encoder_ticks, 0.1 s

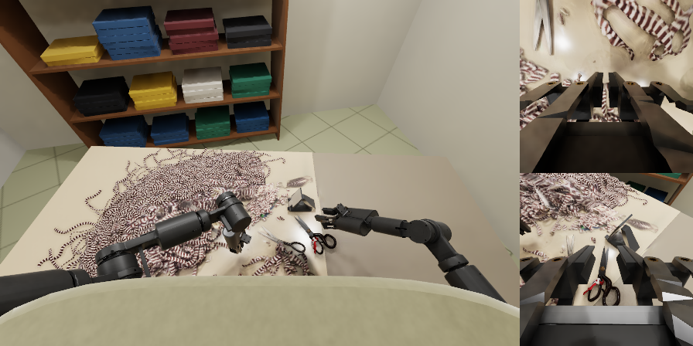R joints -90 64 77 -93 53 49 -40, 544 -224 176, 53 49 -69, 67 -74 -1, 31. L joints -115 -109 150 -46 -14 74 52, 460 97 72, 0 -2 -100, -94 33 -1, 7. Torso joints 337. Base. Camera 120 0 944, 64 2 -77, 0 -100 -2
1027,2775,2923,986,2655,2606,1591,31,739,804,3749,1525,1894,2893,2639,7,337,0,0,2048

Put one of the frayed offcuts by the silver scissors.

1027,2775,2923,986,2655,2606,1591,32,739,804,3749,1525,1894,2893,2639,4,337,0,0,2035
